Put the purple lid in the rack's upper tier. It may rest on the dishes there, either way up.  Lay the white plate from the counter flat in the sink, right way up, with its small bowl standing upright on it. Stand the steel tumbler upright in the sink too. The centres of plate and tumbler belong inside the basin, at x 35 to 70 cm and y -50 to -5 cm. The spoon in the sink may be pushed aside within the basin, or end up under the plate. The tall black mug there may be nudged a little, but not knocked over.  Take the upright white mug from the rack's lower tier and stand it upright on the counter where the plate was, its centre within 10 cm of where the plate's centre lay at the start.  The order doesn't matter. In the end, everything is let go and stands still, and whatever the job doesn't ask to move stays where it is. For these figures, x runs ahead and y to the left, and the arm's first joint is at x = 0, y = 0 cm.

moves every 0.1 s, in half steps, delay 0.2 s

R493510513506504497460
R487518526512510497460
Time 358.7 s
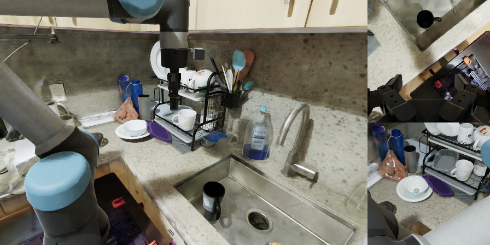C525 R495548381501600500501500400085

R473538551523520494460
R463552568531526491473
R449572594541534486489
R444580604547540485500
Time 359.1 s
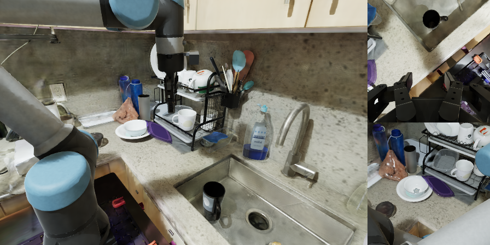C525 R492552387505599509493509401049

R443582606549540485500
R444576600547538487500
R449568590541534488500
R454564583537532490500
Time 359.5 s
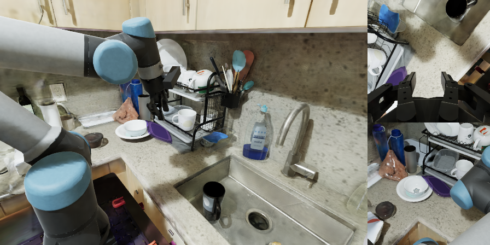C525 R483566406520592535472539412042

R459560573531528491500
R461560568531526491500
R460558564529526491500
R462556562529526491500
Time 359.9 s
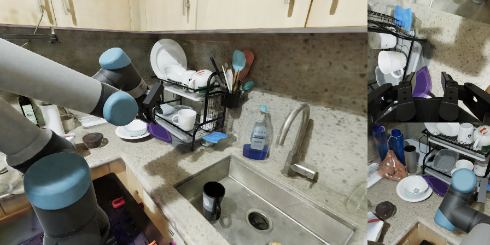C525 R475576422535579550461561431042

R460558564529528491500
R459560567531528491500
R452570579537532490500
R451572589541534488500
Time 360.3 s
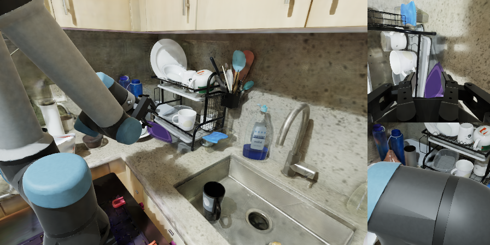C525 R469586434549565557455576452042

R447588594537532488500
R447596592531528489500
R456600577517516494500
R462594564508506497500
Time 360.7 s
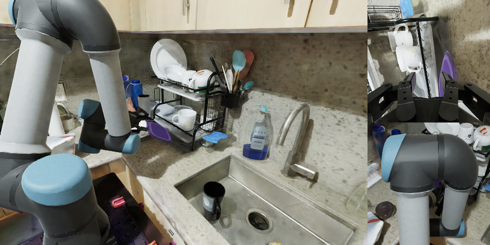C525 R460599451566547559455587482042

R476570543
R481552530
R491526513
R496514504
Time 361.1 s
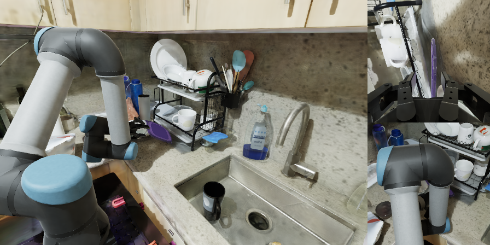C525 R454614462569542559456589489042

R500502498
R500502498
R498502496
R498502496
R500502498
hold
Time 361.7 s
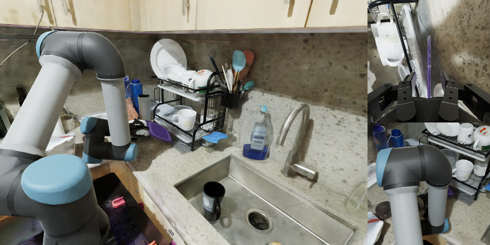C525 R453617463569542559456589489042

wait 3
R511508509
R522514518
R537522530500500502500
R544526536
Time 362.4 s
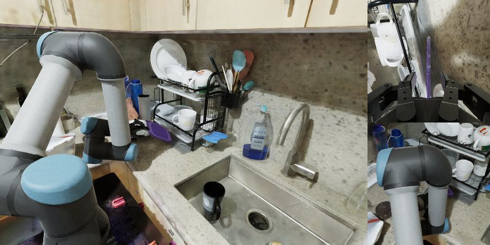C525 R455618464569542559456589489042

R544524536500500504500
R537522530
R522512518502498502460
R509506509502498500460
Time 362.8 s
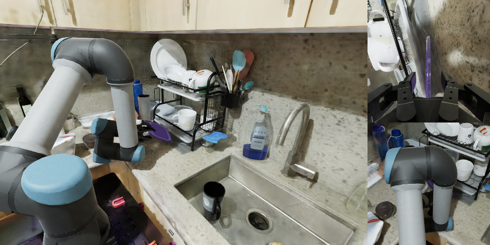C525 R462622470569543559454588489042

R502500502500500500460
R502500500500500500474
R500498500500500500490
hold
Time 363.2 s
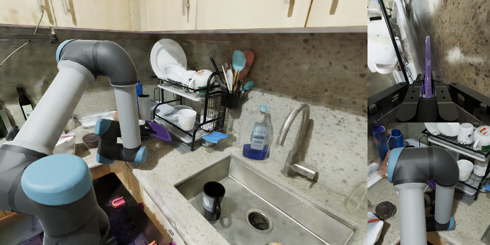C525 R464623471568543559454588489007

hold
hold
hold
R493492489
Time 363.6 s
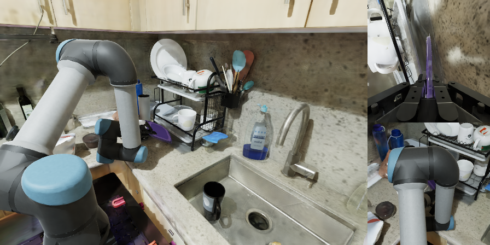C525 R463623471568543559454588489004

R485484475
R475470456
R470462447
R468430447
R469406455
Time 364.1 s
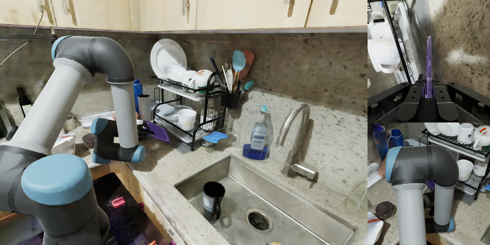C525 R461620466568543559454588488004

R477370474506496495496
R483354490507494491496
R491342507511490485496
R491342515510488483496
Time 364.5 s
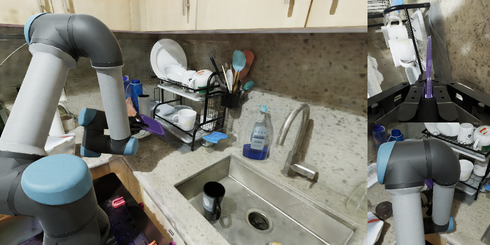C525 R456602459568542560455589489004

R494344521510486481496
R494344521510486483496
R498344520512486483496
R498342520512486483496
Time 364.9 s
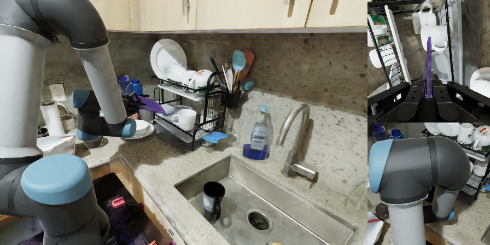C525 R454574462567531568466593491004

R511346533512486481496
R523350544510486481496
R551376567511490485496
R569396581509492489496
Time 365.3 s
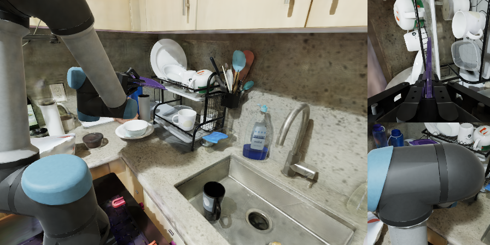C525 R455544468562518576479598495004

R592438597505496493496
R601464602504496496496
R609490605
R609496605
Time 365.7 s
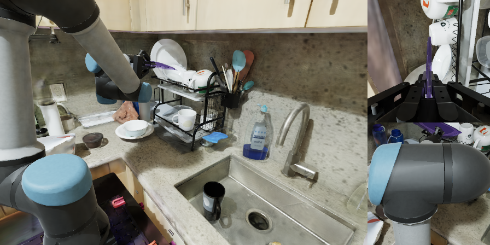C525 R470530484560512579484599498004

R600502594
R589502583
R564502560
R547502543
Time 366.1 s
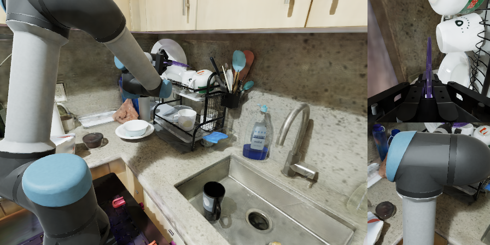C525 R486530500560511580484599498004

R522502520
R511500509
hold
hold
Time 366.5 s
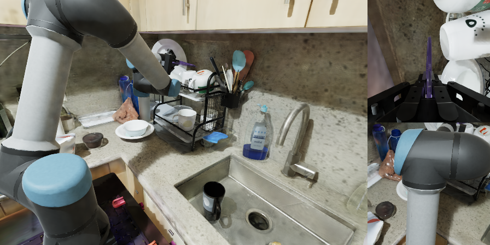C525 R494531508560511580484599498004

R503510508
R504522516500500498496
R504530516
R501530508
R500518502
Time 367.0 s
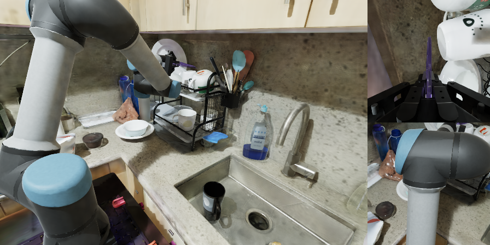C525 R494533509560511580484599498004

R500508500
hold
hold
R500500500500500500540
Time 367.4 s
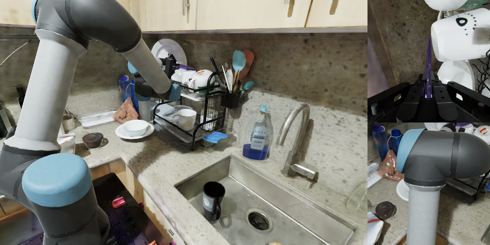C525 R494536510560511580485599498004

R498500500500500500540
R498500500500500500540
R498500498500500500540
R500500498500500500533
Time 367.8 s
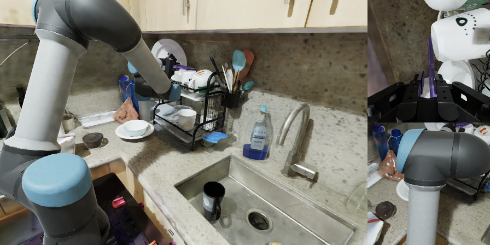C525 R494536510560511580485599498029

R500500498500500500520
R500498498500500500507
hold
R491498487
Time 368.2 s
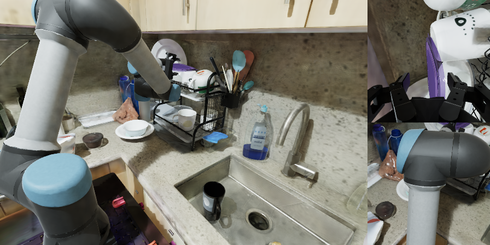C525 R494536510560511580485599498062

R481498476
R460498448
R447496429
R435494416
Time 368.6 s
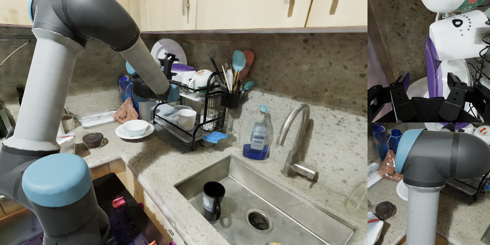C525 R492537507560511579485599498062

R435494416
R449496433
R463496450
R482496478
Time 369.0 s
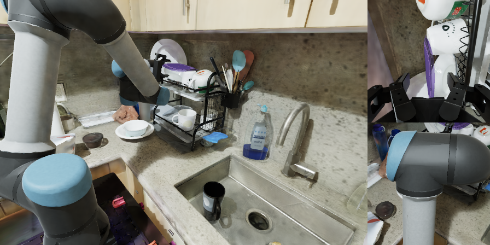C525 R481536492560511579485599497062

R491496491
hold
hold
hold
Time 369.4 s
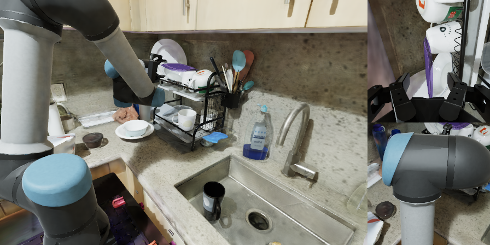C525 R478536488560511579485599498062

R487504489500500500462
R476508478500500500462
R451518457500500500463
R438524442500500500478
R419552432494492501494
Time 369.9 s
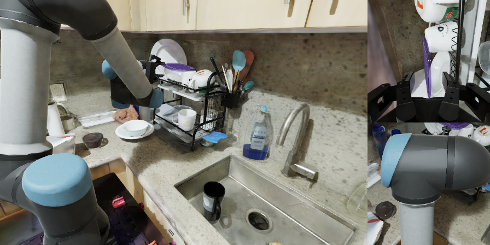C525 R475537485560511579485599498038

R415574432490484501500
R418606446482470500500
R430620461476462500500
R437634472470456501500
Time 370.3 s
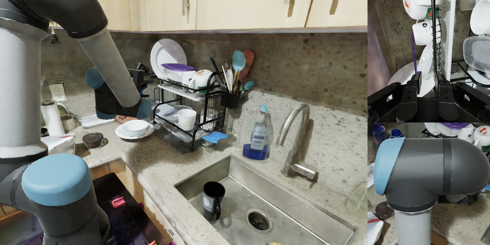C525 R461548474554515583485599492024

R439636472470456503500
R439638472470456503500
R439638472470456501500
R441638472470456501500
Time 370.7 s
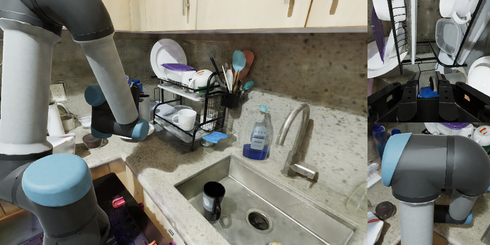C525 R448571468530531590489595472024

R441638472470456501500
R447640475474462503500
R452642479478466502500
R471630489486480501500
